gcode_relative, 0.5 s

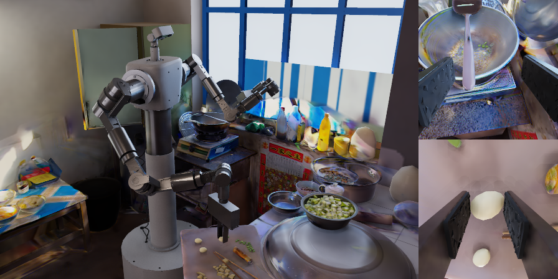R 499 -401 53, 0 0 -100, 81 -59 0, 30. L 261 635 361, -69 38 -62, 47 88 0, 62. Camera 904 -1674 986, -32 88 -34, 94 34 0

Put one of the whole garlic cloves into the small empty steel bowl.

T1 G91 G1 X48.1 Y104.3 Z48.6 A9.5 B-9.3 C-7.2 S27.0
T2 G91 G1 X0.0 Y0.0 Z0.0 A0.0 B0.0 C0.0 S61.7
